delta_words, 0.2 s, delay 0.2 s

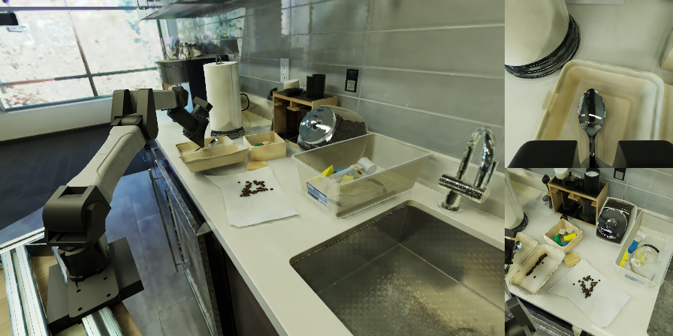R -231 383 981, 44 73 52, 65 13 -75, 5. Camera 418, -3 45 89, 100 6 0

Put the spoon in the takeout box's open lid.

R right 1 down 3 near 1 tipaway 0 close 5
